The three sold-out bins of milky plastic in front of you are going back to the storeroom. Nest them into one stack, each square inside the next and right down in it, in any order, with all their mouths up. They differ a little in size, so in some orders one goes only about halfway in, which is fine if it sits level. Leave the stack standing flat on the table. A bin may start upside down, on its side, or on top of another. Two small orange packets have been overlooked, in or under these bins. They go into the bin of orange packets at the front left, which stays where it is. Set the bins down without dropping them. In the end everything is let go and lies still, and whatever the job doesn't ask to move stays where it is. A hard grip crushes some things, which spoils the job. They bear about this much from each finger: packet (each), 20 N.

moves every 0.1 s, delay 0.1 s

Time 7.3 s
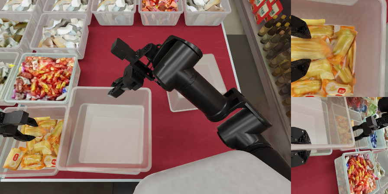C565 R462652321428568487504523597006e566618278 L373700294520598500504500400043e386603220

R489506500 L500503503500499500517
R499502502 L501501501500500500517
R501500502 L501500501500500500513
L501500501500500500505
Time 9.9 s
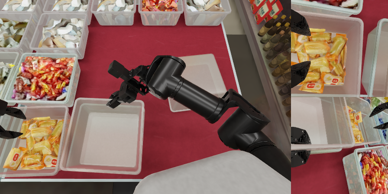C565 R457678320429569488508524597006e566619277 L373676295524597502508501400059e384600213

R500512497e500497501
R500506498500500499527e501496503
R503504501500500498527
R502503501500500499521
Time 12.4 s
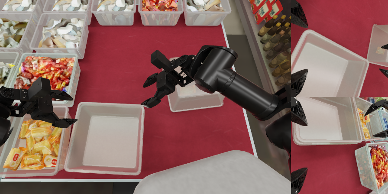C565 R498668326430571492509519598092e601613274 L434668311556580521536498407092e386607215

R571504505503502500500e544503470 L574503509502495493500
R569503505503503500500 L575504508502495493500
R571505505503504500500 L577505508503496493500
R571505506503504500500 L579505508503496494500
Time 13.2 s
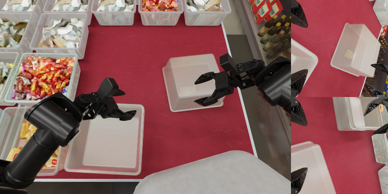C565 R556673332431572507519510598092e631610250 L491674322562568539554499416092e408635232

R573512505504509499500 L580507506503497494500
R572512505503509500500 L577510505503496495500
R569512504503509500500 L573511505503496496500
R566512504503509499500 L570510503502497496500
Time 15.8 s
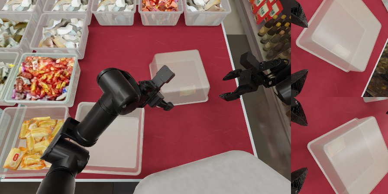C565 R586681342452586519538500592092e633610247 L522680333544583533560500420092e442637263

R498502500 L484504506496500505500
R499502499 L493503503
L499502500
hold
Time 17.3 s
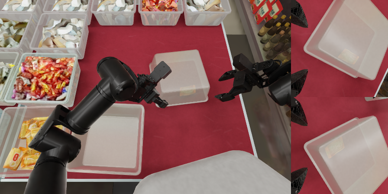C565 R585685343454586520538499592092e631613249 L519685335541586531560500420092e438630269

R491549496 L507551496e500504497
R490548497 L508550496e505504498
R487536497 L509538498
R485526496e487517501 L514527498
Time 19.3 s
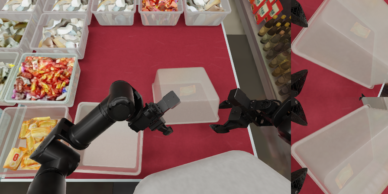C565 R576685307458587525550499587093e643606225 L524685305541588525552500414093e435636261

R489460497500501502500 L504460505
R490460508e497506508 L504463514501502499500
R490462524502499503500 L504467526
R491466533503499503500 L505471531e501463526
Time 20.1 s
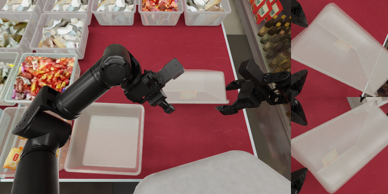C565 R576662322459587526553499585093e639606238 L524663324543587525550500413093e435614277

R493489542 L507488539e505465515
R493493541 L507491539e503459515
R492497540499498502500 L504497541
R492500539499498502500 L505500540
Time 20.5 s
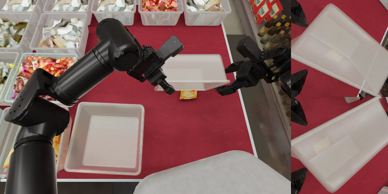C565 R576658343459587528553498585093e631606253 L524658344544586525550500413093e439601283

R493505539 L506505539
R493509538 L506508538
R493510535 L506510534
R493510532 L506511530
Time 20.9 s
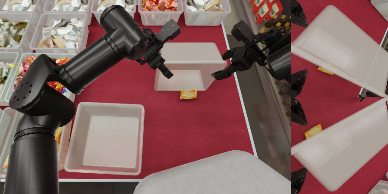C565 R576660358458587528553498585093e624605262 L524660359544586525550500413093e445594286

R499508523e478502518 L501509522
R505506516e485502512 L495506516
R515501510 L485502511
R525499505 L475501507
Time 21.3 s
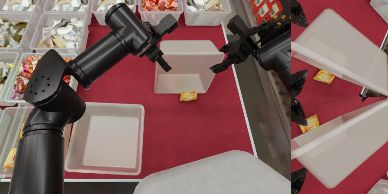C565 R578663367457587526551500586093e616605269 L522663368545586524549499413093e451592287

R523499502 L476501503
R517499501 L484500501
R508498500 L494500500
R503498500
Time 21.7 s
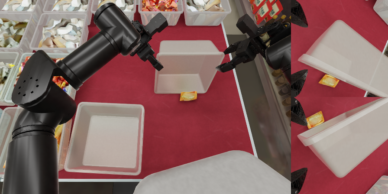C565 R585664368457587526551500586093e617604268 L515663369544586524550499413093e446592287

hold
R499498501
hold
hold
hold
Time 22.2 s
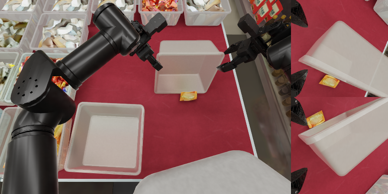C565 R586663368457587526552500586093e618604268 L515663369544586524549499413093e446592287

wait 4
R501500490 L498500490
R502500481 L496500481
R504501468 L494499467501501500460
R505501458 L494497456502502500460
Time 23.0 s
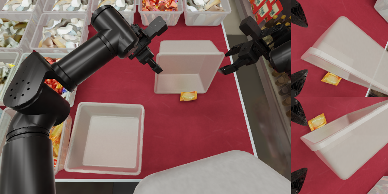C565 R586663363457587526552500586093e622605264 L514663364543587525549501413090e441593285

R505501463 L502492454509506501460
R503501472 L510487459515509501475
R500501485 L522482464521512501489
R500501495 L526479473525514502495e485514490
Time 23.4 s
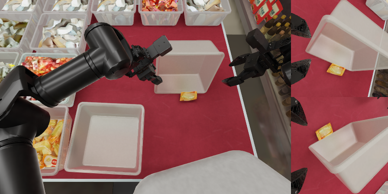C565 R588663350457587526551500586093e631606254 L516659348544582536541517410048e427598280

L532479481527516502500
L534481487527515502500
L534486494527515502500
L536488500527515502500
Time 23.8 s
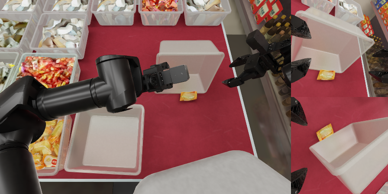C565 R588663349457587526551500586093e631606253 L530650343551565557522554419045e424602278

L535491508527514502500
L537493513527514501500e511506503
L534495518526512501500e514508504
L531500519523511501500
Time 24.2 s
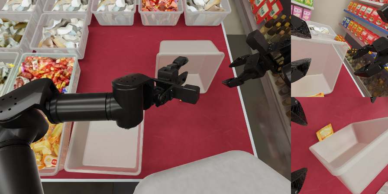C565 R588663349457587526551500586093e631606253 L548641349565535568505587451045e428602279

L523501517517508501500
L514502515512505502500
L507500509506502501500
L500502504
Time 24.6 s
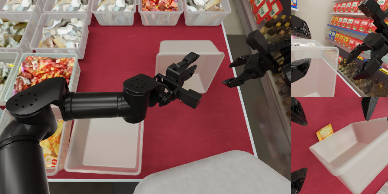C565 R588663349457587526551500586093e631606253 L555641354571523567500595467045e433603281

L498501502
L498501502
L498501502
L498501502
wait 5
L500502506
L501504512
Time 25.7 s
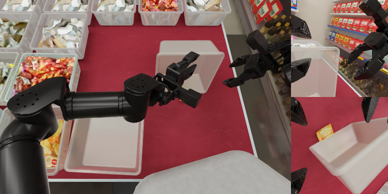C565 R588663349457587526551500586093e631606253 L555641356571523567500595468045e434603281

L501508522
L501510529
L500511533
L500511532
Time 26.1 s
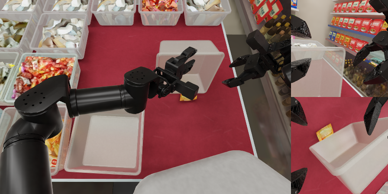C565 R588663349457587526551500586093e631606253 L555644365571523567500595467045e436604282

L501509524500500500460e513510500
L500506518500500500460e510509499
L501502509500500500465
L501498503501500500484
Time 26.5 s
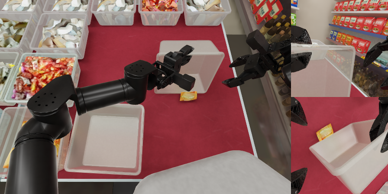C565 R588663349457587526551500586093e631606253 L554648374571523567500594467007e441607282

L502497500500500500494
L502497500500500500494
L502497500500500500494
L502497499
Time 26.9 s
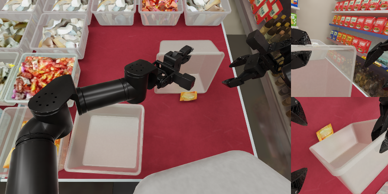C565 R588663349457587526551500586093e631606253 L554648374570524567500594467007e441607282

L502497499
L501498500
L501498500
L501498500
L501498500
L501498500
L500498500
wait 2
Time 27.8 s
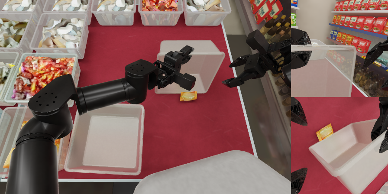C565 R588663349457587526551500586093e632606253 L555648374571524567500594467007e441607282

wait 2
R511499499499500499500 L500497505
R521497499 L500494509
R537497501 L500484514
R546499500 L500476516499500500494
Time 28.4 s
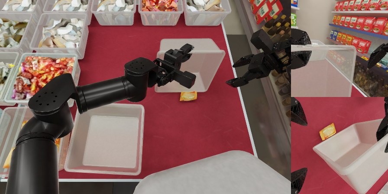C565 R595662349457587525550500586093e633604251 L555646376570524567499594466007e442605283

R542503499 L501471513493500499494
R531504499500501501500 L501472508487500500494
R515504499 L502479500479501500494
R506503498 L501485496474500500494e506488504
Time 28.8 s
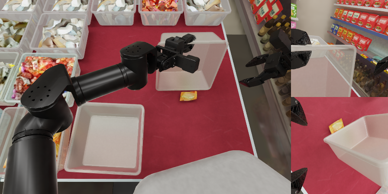C565 R609663349457587526552500586093e635603249 L555637378571538559499585447006e444599285

R499500499 L501488492472500500494e511490504
L503488488470500499494
L500485481470501500494
L496482475471501500494
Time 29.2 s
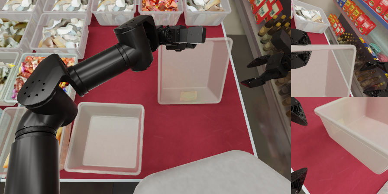C565 R608663349457586525551501586093e635603249 L555634372571560536498553415006e447593287

L485482469472500501494
L476484464473500501494
L462489465477501501494e476495497
L452495467481501501494e467502494
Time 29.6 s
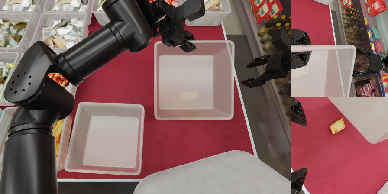C565 R608663349457586525551501586093e635603249 L548629358571570512496521402006e445586287

L447503470484500500494
L445508471487500500494
L443513472489500501494
L442515473490500501494
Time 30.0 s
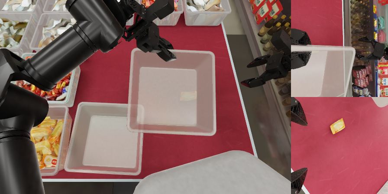C565 R608663349457586525551501586093e635603249 L524630344571571496496498400006e428588281

L442517473491500500494
L441520474491500501494e461516474
L441521473491501501494e464516473
L444519474492500500494
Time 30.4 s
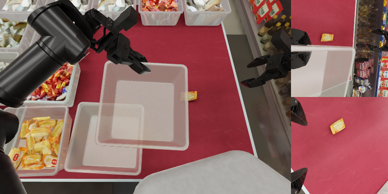C565 R608663349457586525551501586093e635603249 L500636334570570487495487401006e411591271

L443519476493500500494
L442520475493500500494
L445522476493500501494
L448521477494500501494
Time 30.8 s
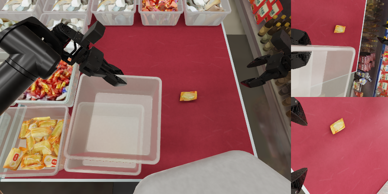C565 R608663349457586525551501586093e635603249 L480642326570569482495480402006e401593261

L462516482495500500494e486508479
L472513486495499501494e491508485
L488505492
L496502497
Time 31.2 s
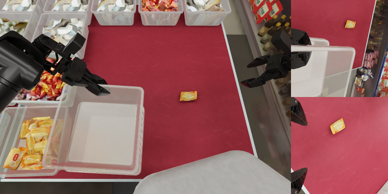C565 R608663349457586525551501586093e635603249 L466647320569569479495475403006e395595253

L500501497
L500502497
L500502497
L500502497
L500501498
hold
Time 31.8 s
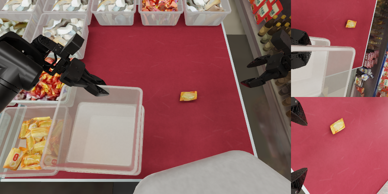C565 R608663349457586525551501586093e635603249 L466647319569569478495474403006e395595252

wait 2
L500502499501500499494
L499503500
L498507500502500500494
L498510500
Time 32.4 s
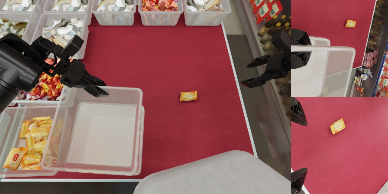C565 R608663349457586525551501586093e635603249 L466648319570568479495476403006e395596252

L498519499502500500494
L499526500
L498534499
L500537499
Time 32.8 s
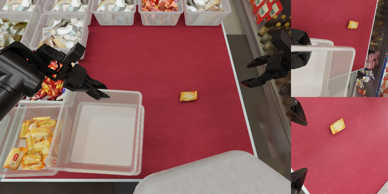C565 R608663349457586525551501586093e635603249 L465656319570569481495478403006e395598251

L500538499
L500536499
L500530499
L501525500e505515499
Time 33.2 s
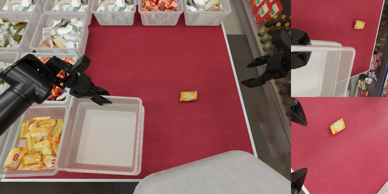C565 R608663349457586525551501586093e635603249 L465670319570569480495477403006e396603251

L500516500e503512499
L501509500
L500502502501499499526
L501500502501500500526
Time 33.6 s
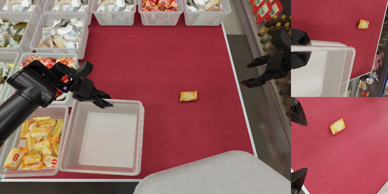C565 R608663349457586525551501586093e635603249 L465676318570568480495477403008e398607252

L500500502501500500521
L500500502501500500509
hold
hold
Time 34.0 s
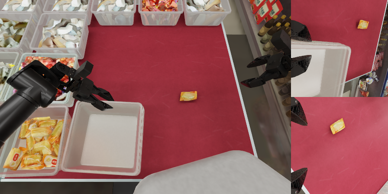C565 R608663349457586525551501586093e635603249 L465676319570568480495477403030e398607252

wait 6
L500493501
L500486502
L503474505501499499540
L505467507501499499540
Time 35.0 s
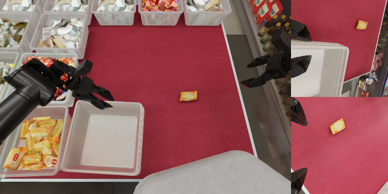C565 R608663349457586525551501586093e635603249 L466673319570568481495477403036e398606252

L519470513501497497536
L533476519501494494519
L551489521502492492509
L560498523502490491500
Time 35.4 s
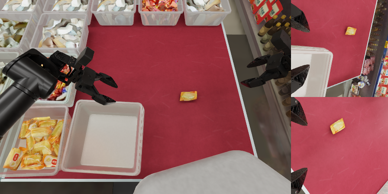C565 R608663349457586525551501586093e635603249 L475663327576564488502479402076e400605255

L565508518502491494500e525529514
L565513517503492497500e529531514
L568515513505494499500
L566519511505496502500
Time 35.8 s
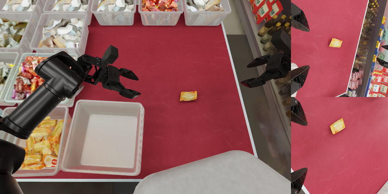C565 R608663349457586525551501586093e635603249 L500667337580560503515484402077e409614261

L565525506506498505500
L564530504507498507500
L563532501508499510500e550522514
L562534500508500511500e556520513
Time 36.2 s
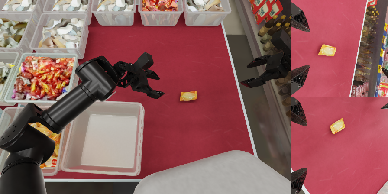C565 R608663349457586525551501586093e635603249 L528680343571568516522500402077e428623269

L561532497507501510500
L555534497508501511500
L541525498506502509500
L528518496503502507500
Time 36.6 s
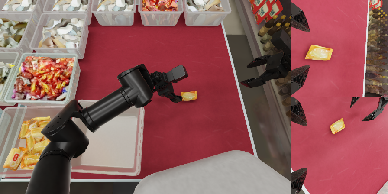C565 R608663349457586525551501586093e635603249 L548690343563574523521512403077e446627273

L510509501502500504500
L504504498
L499502500
hold
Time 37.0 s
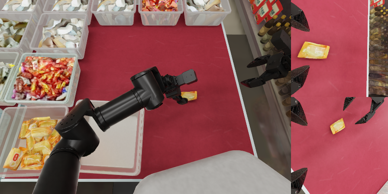C565 R608663349457586525551501586093e635603249 L553694343560577524520515403077e453627274

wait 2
L503508501500499500500
L507515502500498500500
L513526502500497500500
L517533503500497500500
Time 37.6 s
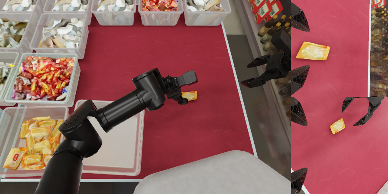C565 R608663349457586525551501586093e635603249 L555699345559576527522516404077e458629273

L515534501
L511532501499499501500
L506523501499499501494
L504516500499499500494
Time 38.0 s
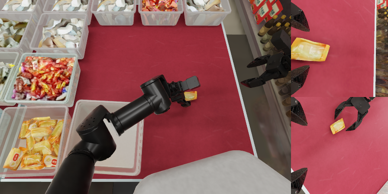C565 R608663349457586525551501586093e635603249 L560710346558577527524516404077e466630271

L502508501500499500488
L500503500500500500488
L501500499500500500488
L500500500500500500488
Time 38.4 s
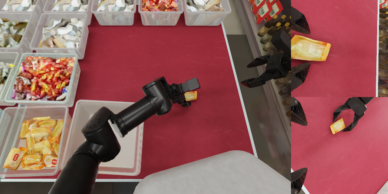C565 R608663349457586525551501586093e635603249 L561713346558577528525516404063e469631271

L500500500500500500488
L500500499500500500488
L500500499500500500488
L500500500500500500488
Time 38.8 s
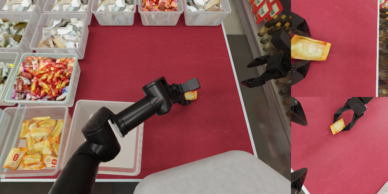C565 R608663349457586525551501586093e635603249 L561713346558577527525516404048e469631271

L499501500500500500488
L499501500500500500488
L499501500500500500488
L499501500500500500488
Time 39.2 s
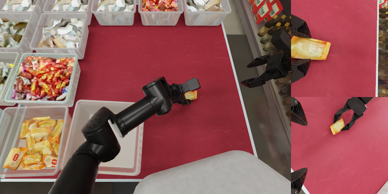C565 R608663349457586525551501586093e635603249 L561712346558576528525516404045e469631271

L499501500500500500494
L497492499500500501494
L494484498500500501494
L491467497500500499504
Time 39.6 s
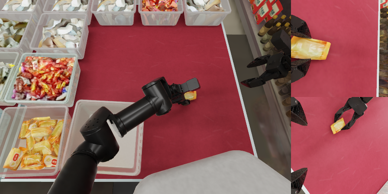C565 R608663349457586525551501586093e635603249 L559711345557578527524515404044e465630271

L489454496
L482446498501499497500
L476445498501498496500
L463449501501495495500
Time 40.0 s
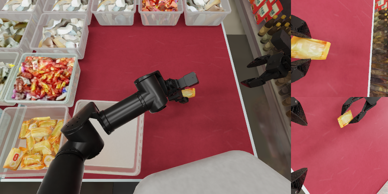C565 R608663349457586525551501586093e635603249 L551693342558577527527514405044e451630271

L455451503501493493500
L448456504501491491500
L445457504501491491500
L442460502500491491500
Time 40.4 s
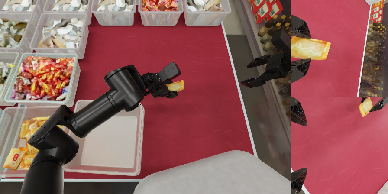C565 R608663349457586525551501586093e635603249 L534678342562571533537511408044e434630267

L441460503500490492500
L439464500500490493500e462503469
L439464498500491493500e465502466
L438467495499491493500
